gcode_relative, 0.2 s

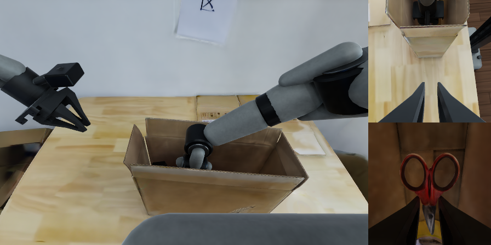R 315 54 99, -4 13 -99, 99 -10 -6, 22. L 331 276 381, -5 -57 -82, -100 9 0, 14. Base. Camera 66 62 671, 69 -1 -72, 0 -100 1

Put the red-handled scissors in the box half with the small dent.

T1 G91 G1 X2.4 Y0.3 Z-27.1 A0.1 B-0.5 C0.0 S0.0
T2 G91 G1 X0.0 Y0.0 Z0.0 A0.0 B0.0 C0.0 S14.6
